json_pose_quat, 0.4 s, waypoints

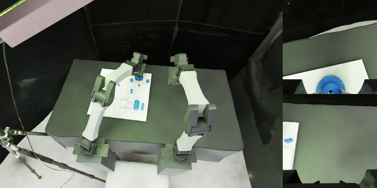R 379 -213 151, 50 1 -87, 0 -100 -1, 40. L 525 13 33, 59 -17 -79, -27 -96 0, 30. Camera -170 -43 932, 52 3 -86, 6 -100 1
{"right": {"position": [0.379, -0.213, 0.151], "rotation": [0.003, -0.966, 0.000, -0.258], "gripper": 0.040}, "left": {"position": [0.525, 0.013, 0.033], "rotation": [0.044, 0.937, -0.131, 0.321], "gripper": 0.030}}

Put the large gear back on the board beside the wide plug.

{"left": {"position": [0.525, 0.013, 0.036], "gripper": 0.056}}
